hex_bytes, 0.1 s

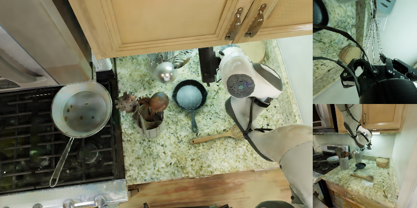R 255 807 508, 12 62 78, -18 -76 63, 63. Camera 1104, -1 95 31, 100 1 0

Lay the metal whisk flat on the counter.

7917B480584B7EF86FBEF
